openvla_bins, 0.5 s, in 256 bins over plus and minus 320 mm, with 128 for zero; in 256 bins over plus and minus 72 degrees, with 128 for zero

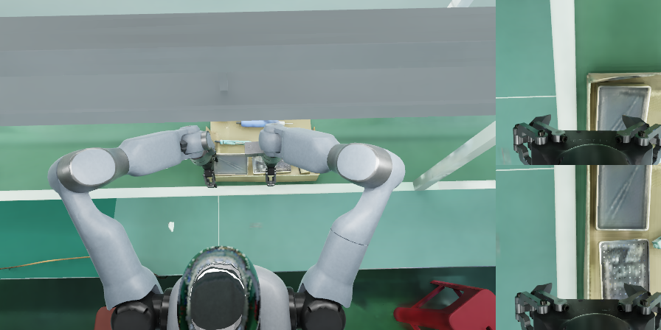R 83 33 1284, 2 37 93, -1 -93 37, 103. L -119 38 1283, 19 37 91, 0 -93 37, 103. Camera 1285, -1 -38 -92

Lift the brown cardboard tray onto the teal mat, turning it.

127 132 136 127 128 129 84 127 130 137 127 128 128 84
